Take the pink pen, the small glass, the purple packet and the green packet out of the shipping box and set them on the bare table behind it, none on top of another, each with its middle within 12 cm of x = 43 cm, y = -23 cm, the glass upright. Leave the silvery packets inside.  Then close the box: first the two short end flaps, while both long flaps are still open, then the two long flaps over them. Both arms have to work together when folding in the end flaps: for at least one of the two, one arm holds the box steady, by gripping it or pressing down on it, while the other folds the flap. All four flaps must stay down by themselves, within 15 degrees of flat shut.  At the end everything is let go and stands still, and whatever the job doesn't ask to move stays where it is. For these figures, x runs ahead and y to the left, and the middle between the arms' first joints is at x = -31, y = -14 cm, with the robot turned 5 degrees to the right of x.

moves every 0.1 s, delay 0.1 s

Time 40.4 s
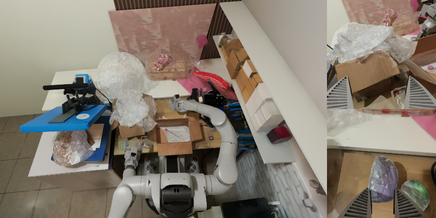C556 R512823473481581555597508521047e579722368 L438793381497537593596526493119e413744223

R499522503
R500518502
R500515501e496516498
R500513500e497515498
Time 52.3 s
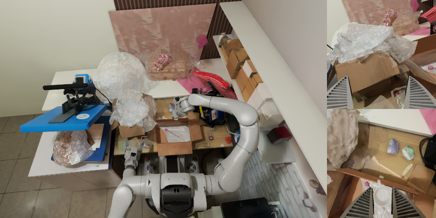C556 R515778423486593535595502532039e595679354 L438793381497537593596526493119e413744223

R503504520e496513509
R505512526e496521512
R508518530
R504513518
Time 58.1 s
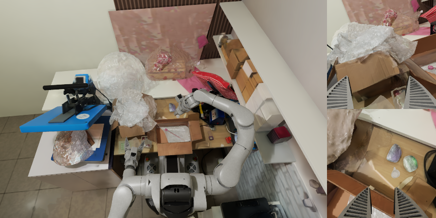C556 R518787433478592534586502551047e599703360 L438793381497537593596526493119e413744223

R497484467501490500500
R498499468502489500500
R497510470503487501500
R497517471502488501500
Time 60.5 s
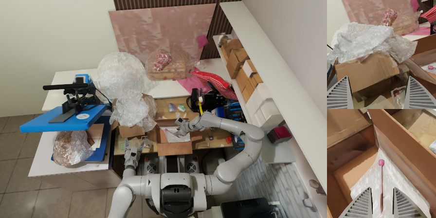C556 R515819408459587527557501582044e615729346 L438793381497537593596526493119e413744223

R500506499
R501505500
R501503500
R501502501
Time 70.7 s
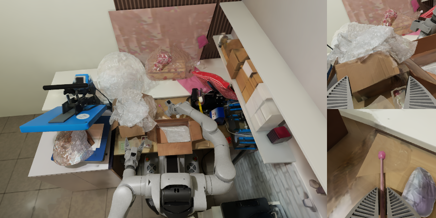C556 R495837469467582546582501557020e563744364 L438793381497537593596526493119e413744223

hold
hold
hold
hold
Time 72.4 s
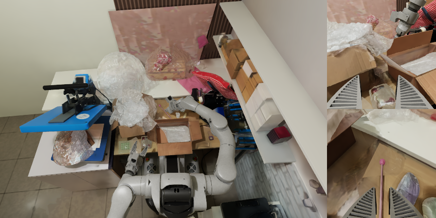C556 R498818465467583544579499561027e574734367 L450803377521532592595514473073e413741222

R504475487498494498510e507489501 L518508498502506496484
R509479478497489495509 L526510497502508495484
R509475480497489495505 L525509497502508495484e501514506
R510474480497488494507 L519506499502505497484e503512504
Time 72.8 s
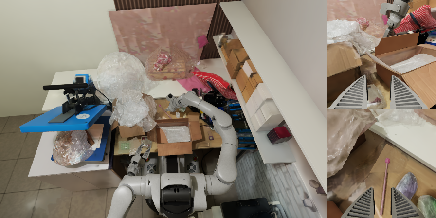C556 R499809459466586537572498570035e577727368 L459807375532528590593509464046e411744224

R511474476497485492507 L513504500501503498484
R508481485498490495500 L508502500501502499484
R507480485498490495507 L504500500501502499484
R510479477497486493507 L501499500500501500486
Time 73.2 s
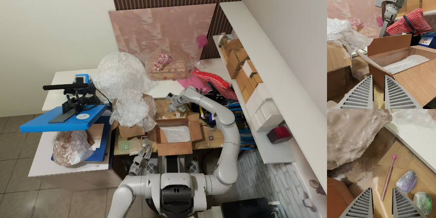C556 R503801451467590528559496581042e579717368 L463809375537526589592507460019e412748226

R505481484498490495500 L500499501500500500489
R505480484498490495507 L500500500500500500492
R510479477497486493506
R504481485498489496500 Le505502498
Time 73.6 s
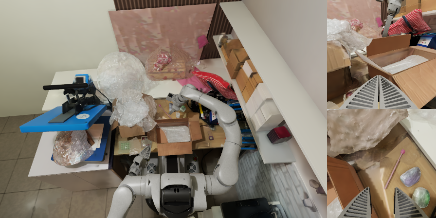C556 R507795443471594519544495590050e579709368 L464809375537526589591507460000e412748226

R502480486499489496506 Le506503497
R507481479497485493506
R506481476497483492508
R504485477497482493506
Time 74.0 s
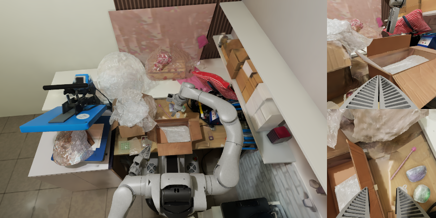C556 R510788435477597510526496597057e579700367 L463809375537526589591507460000e413748225

R502503480497483493505
R500519485497485494500
R497531490497488495500
R496537494498492497500
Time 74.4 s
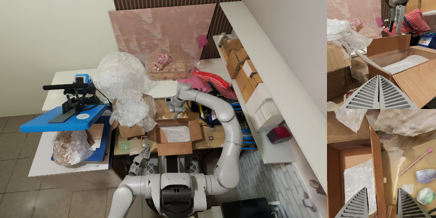C556 R512791429486599502504498600062e577697367 L463809375537526589591507460000e413748225

R496532495498495498500
R497532500499497499492
R496533503499498500492
R497524501499499500489 Le506503498
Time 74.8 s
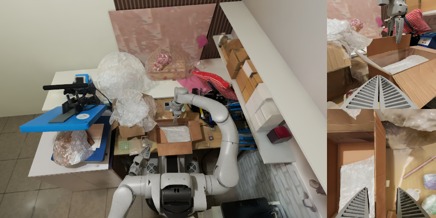C556 R511803429488599500497500600057e573703368 L463809375537526589591507460000e413748225

R497521500499500500486 Le506503497
R497521502500500500489
R498520501
R498517500
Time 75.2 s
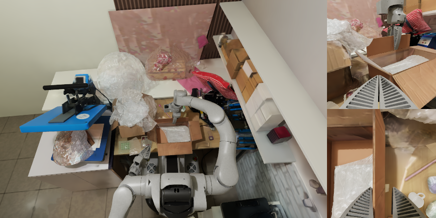C556 R510811430489599499497501600039e571709369 L463809375537526589591507460000e414749224

R499515500
R499513500
R498511500
R498507499
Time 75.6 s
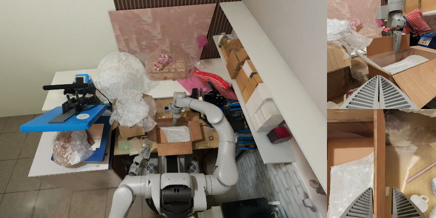C556 R510816430489599499497501600039e570712369 L463809375537526589591507460000e414749224

R499506499500500500496
R499506499
R499507499
R499507500 Le506502498
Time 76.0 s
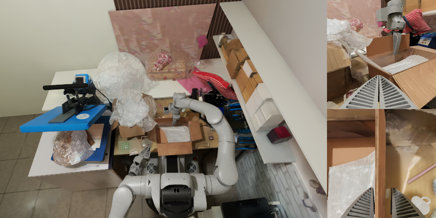C556 R510818430489599499497501600035e570713370 L463809375537526589591507460000e415749224

R499507500 Le506503498
R499506499
R500504499500500500492
R500503499500500500492
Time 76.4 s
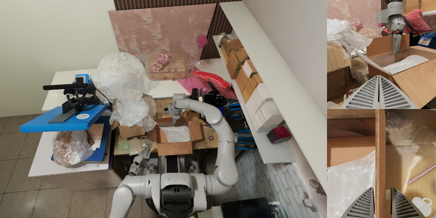C556 R510820430489599499497500600033e570714370 L463809375537526589591507460000e416749224

R499502499500500501484
R499502499500500501484
R499502499500500500487
R498501499499500500491
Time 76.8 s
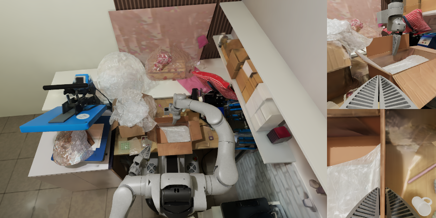C556 R510820430489599500497500600010e570714369 L463809375537526589591507460000e416749224

R498501498499500500493
R499501499500500500493
R500501499500500500495
hold
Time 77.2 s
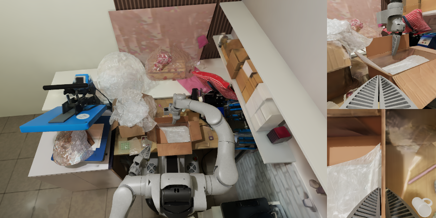C556 R510820430489599499497500600007e570714370 L463809375537526589591507460000e416749224

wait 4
R499500498500498500514
R499500496500495500500
R499500494499492500517
R501498496500492500508
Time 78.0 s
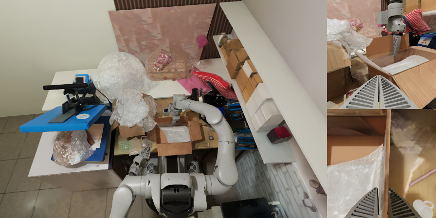C556 R509821429489599499492500600019e570714369 L463809375537526589591507460000e416749224

R500498498500495500500
R500498499500496500511
R501498498500495500510
R501498500500496500506
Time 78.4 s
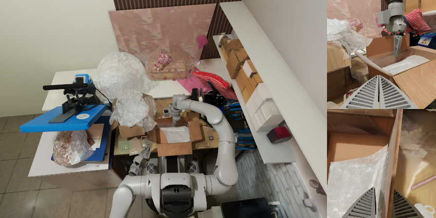C556 R509821427488599497484501599031e571714369 L463809375537526589591507460000e416749224

R501498501
R501498502
R502499502
R502499502
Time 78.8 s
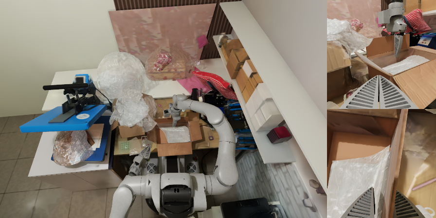C556 R509821427488599497482501598034e572713369 L463809375537526589591507460000e416749224

R502499502
hold
hold
R500499501500500500492
R500499500500500500492
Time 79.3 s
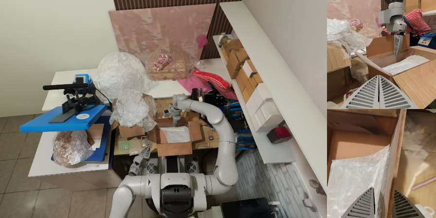C556 R509821427488599497482501598032e572713369 L463809375537526589591507460000e416749224

R500500500500500500493
hold
hold
hold
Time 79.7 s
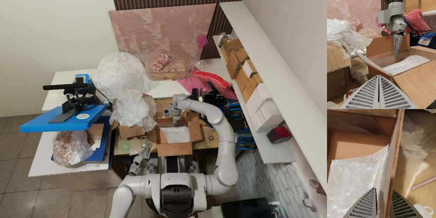C556 R509820427489599497482501598024e572713369 L463809375537526589591507460000e416749224

hold
hold
R500500500500500500492
R500500500500500500492
hold
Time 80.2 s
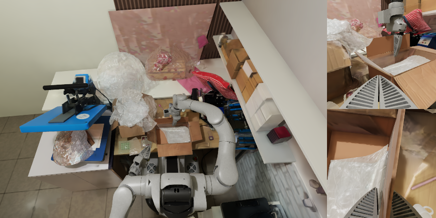C556 R509820428489599497482501598018e572713369 L463809375537526589591507460000e416749224

hold
hold
hold
R500500500500500500494
R500500500500500500494
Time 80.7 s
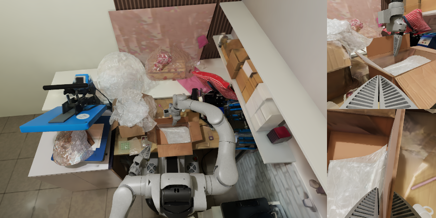C556 R509820428489599497482501598015e572713369 L463809375537526589591507460000e416749224

hold
hold
hold
hold
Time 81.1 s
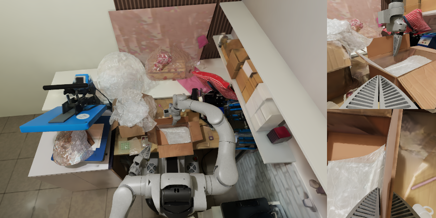C556 R509820428489599497482501598011e572713369 L463809375537526589591507460000e416749224

R500500500500500500495
R500500500500500500495
R500500500500500500492
R500500500500500500493
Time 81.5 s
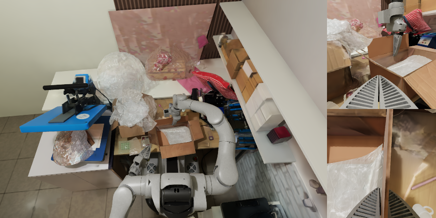C556 R509820428489599497482501598008e572713369 L463809375537526589591507460000e416749224

R500500500500500500493
R500500500500500500495
R500500500500500500495
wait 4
R500502500 L503501507
R500504500 L505502513
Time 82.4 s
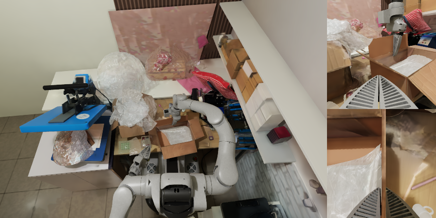C556 R509820427489599497482501598007e572713369 L464809375537526589591507460000e416750224

R500504500 L509502519
R500503500 L510501521500499500500
R500503500 L507500517
R500503499 L507495509
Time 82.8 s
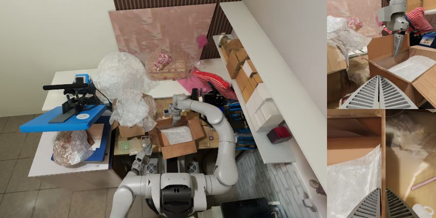C556 R509821428488599497482501598006e572713369 L467810382537527589592506460000e416756228

R500502499 L508492504
R500502499 L506493502
R500502500 L506495502
R500502500 L506496502500501500500
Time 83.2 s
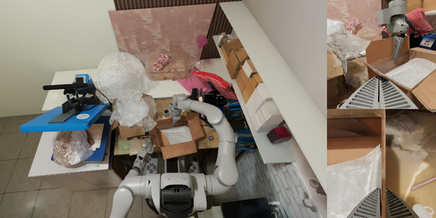C556 R509821428488599497482501598006e572713369 L469808383537527589592507460000e416758229

R500502499 L506496502
R500503499 L505497501
R500502499 L505496500
R500502499 L504497501
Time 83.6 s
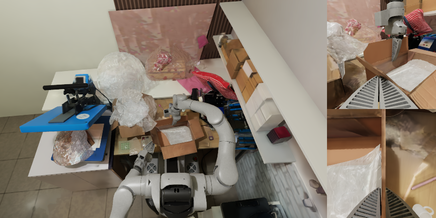C556 R509821428488599497482501598006e572713369 L471807384537527589591507460000e416758229

R500502499 L504497501499501500500
R500502499 L504497501
R500502499 L503497500
R500502499 L502499500
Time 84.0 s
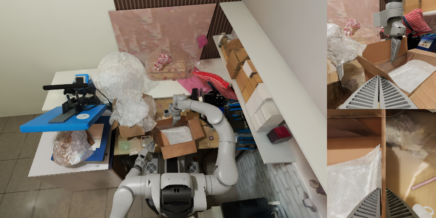C556 R509821428488599497482501598006e572713369 L472806384538527588591507459000e416758230

R500502499 L502500500
R500502499
R500502499
R500502499
